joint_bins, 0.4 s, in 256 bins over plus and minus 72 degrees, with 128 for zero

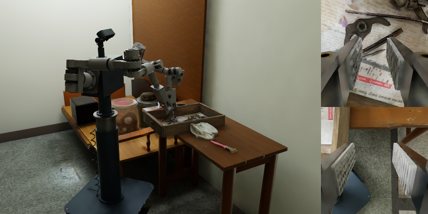R joints 3 67 15 -100 76 68 48, 419 -37 200, 29 31 -90, 74 -67 0, 41. L joints 27 69 -38 -105 115 -97 -62, 351 222 64, 13 -8 -99, 36 93 -2, 25. Camera 929 -1619 846, -32 88 -34, 94 34 0

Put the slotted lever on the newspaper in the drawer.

128 128 128 128 128 128 128 135 127 129 131 123 129 129 134 85
